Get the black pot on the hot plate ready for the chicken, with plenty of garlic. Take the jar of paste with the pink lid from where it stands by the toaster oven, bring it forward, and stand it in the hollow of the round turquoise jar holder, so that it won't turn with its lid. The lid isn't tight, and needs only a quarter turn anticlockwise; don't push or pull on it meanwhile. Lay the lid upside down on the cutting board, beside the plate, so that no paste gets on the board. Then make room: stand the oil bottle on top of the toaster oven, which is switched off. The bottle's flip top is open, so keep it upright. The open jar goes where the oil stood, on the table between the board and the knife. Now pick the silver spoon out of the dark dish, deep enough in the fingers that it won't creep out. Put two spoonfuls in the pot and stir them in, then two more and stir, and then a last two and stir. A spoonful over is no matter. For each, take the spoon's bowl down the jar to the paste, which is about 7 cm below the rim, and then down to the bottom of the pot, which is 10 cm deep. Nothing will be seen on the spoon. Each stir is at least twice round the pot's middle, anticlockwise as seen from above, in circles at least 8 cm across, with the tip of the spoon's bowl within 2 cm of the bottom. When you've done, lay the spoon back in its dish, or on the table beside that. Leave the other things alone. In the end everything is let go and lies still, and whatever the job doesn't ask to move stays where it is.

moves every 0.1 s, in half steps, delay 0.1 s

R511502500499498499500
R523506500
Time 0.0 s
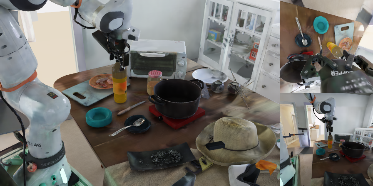C530 R471625530486596523444473578089e418521422

R552512500496492496500
R582518501493486493500
R619526520490480490500
R642534540486476489500
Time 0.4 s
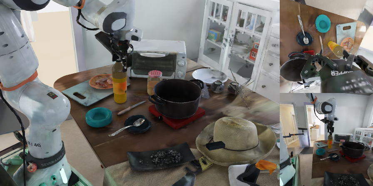C530 R478627530488597521440476576089e422521426

R653544580483472489500
R654552614480470489500
R646554646479470491500
R640556666479470491500
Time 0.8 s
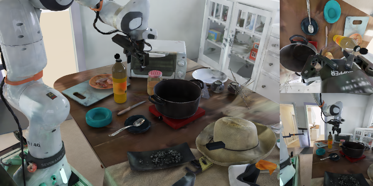C530 R500633544494599512428487568089e436528445

R625554670480472492500
R612548669483474492500
R592540650484478493500
R579530629487482493500
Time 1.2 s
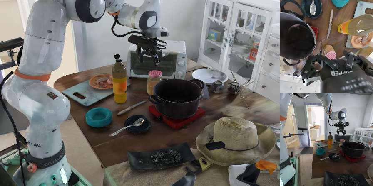C530 R514641565497600504420495560089e450543464

R563520596489486495500
R550510573491490495500
R538502545494492497500
R526496525497494497500
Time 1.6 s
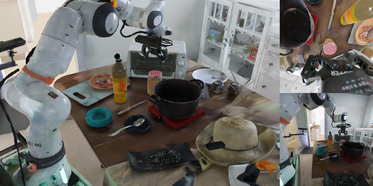C530 R520644576498600502417498556089e455554474

R517492511
R511490503
R510490498
R508492497
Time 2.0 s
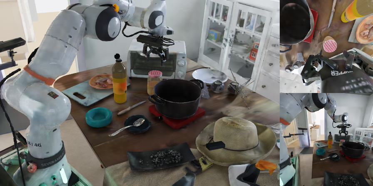C530 R521643577499600502417498556089e456557476

R507496498
R507500498
R504502499
hold
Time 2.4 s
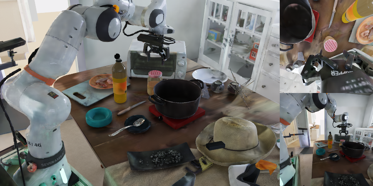C530 R521643577499600501416499555089e457558476

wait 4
R497506500
R497512500
R497530500
R497548500
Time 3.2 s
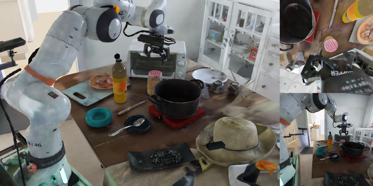C530 R521644577499600500416499555089e457559477

R499566501
R500578503
R501580504
R501576504
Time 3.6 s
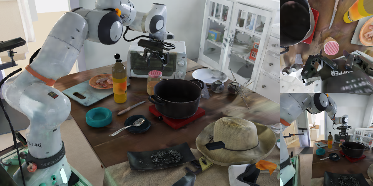C530 R521653576498600499416499555089e458562478

R500556503
R501540501
R501522501
R501510501
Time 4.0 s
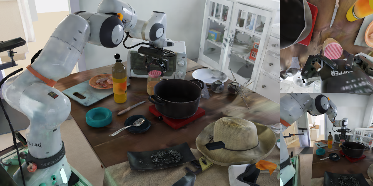C530 R521661577498600498416499555089e459564479

R499504501
R499504501
R499504501
hold
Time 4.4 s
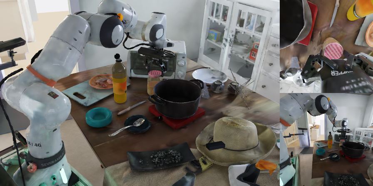C530 R522662577499600500416499555089e459564480

R497500494
R497494494
R497492494
R497492494
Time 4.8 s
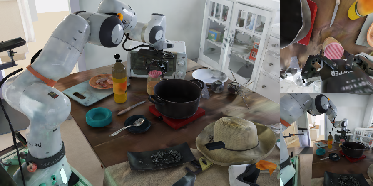C530 R522662577500600501416499555089e458563479

R497494497
hold
hold
R500504503
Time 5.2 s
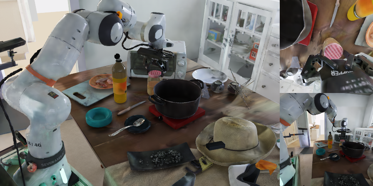C530 R521661576499600500416499555089e458562479

R500504503
R501502504
R501502504
R503502503500502500460
R503502503500502500460
R503502503500502500460
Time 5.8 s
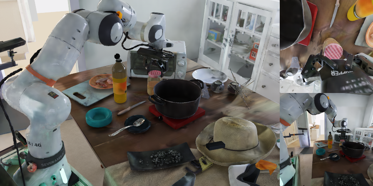C530 R521661576499600500416499555076e458562479

R501502504500502500460
R501502504500502500460
R500502503500502500460
R501494504
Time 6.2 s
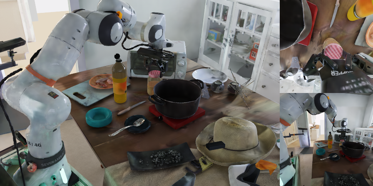C530 R521661576499600500417499555076e458562479

R501486504
R497460500
R494436497
R472416462
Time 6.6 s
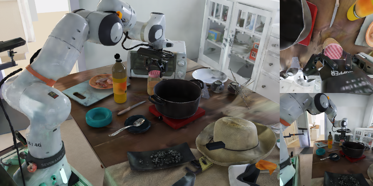C530 R521660577500600501417499555075e457559477

R452400429
R425406373
R405420331
R389438301
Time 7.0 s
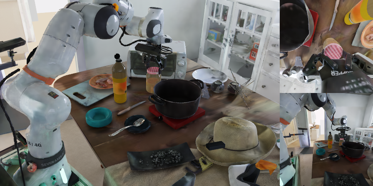C530 R517651568500600500417500556075e453550471

R374452282
R351468274
R333482270497498506490
R311488293497498506490
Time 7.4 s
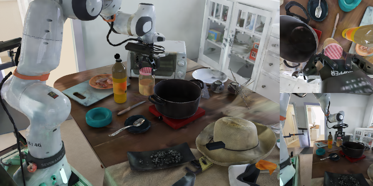C530 R503645544501600499417501556075e441532453

R298482323
R292468370
R289460402508498497490
R305462423508500497490
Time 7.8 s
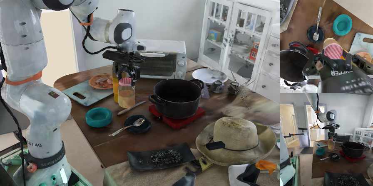C530 R471646522498600496417500555075e425523432

R323468436510500496490
R366484443508500497490
R403500448507502496490
R444508463507502496490
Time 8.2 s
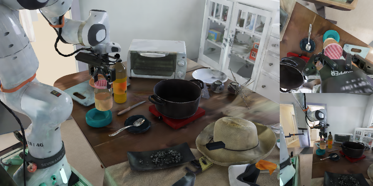C530 R450647514498600497416500555075e415521421

R471510475507502496490
R487500490507502498490
R493490499507500498490
R496482504507500498490
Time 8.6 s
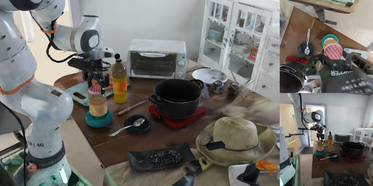C530 R448650511499600497417501556075e413521418

R496480507507500498490
R496480507
R496480504
R494480503
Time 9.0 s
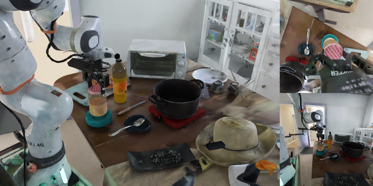C530 R448649512499600499417500556075e413521417

R497486500
R500492497
R503498497
R506502497
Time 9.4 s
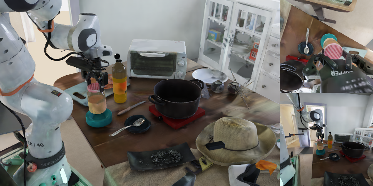C530 R447647512500600501417500556075e411521415

R504502499
R503502500
hold
hold
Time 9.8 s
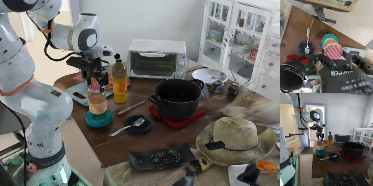C530 R448647511500600501417500556075e411521415

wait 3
R501506501
R501510501
R501518501
R501526501
R503534503501500501490
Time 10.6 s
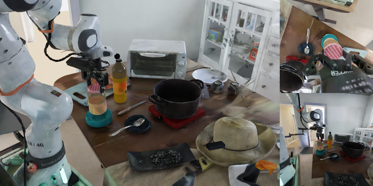C530 R448649511499600500417500556075e412521416

R504540504
R504544504
R504544504
R503536503
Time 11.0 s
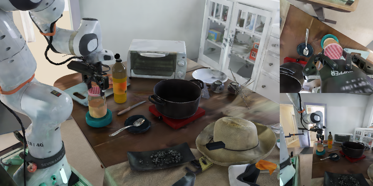C530 R448653511499600500417499556075e413521419

R501528504
R501520504
R503514506
R501510504
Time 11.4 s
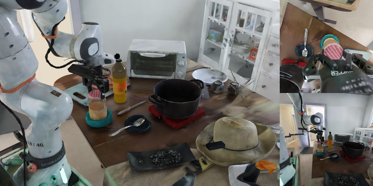C530 R448656511498600500417499556075e415521421

R503508503
R503506503
R501506501
R501506501
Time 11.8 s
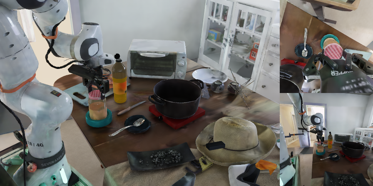C530 R448657511499600500417499556075e415521422

R501506501
R501504501
hold
hold
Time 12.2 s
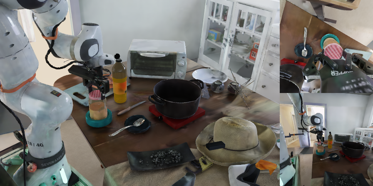C530 R448657511499600501417499556075e415521422

hold
R499502499501500499514
R499502499500500500514
R499502499500500500514
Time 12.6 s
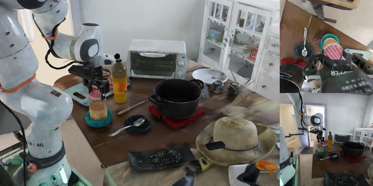C530 R448657512499600502417498556081e415521422

R500502497500500500508
R500500497
R500498497497500500500
R501496499
R501494499
R501494499
R501494499
R501494499
R501494499
R501494499
R501494499
